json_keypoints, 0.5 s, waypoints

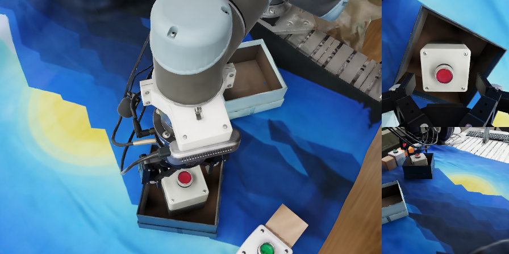R 568 170 108, 0 -1 -100, 83 -56 1, 89. Camera 780 327 755, -40 -28 -87, -62 79 3
{"arm": {"points": [567.6, 171.1, 228.3, 522.8, 200.9, 108.0, 612.9, 139.7, 108.6]}}

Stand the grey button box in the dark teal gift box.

{"arm": {"points": [566.7, 171.0, 298.4, 522.5, 201.0, 177.8, 613.0, 139.6, 178.9]}}
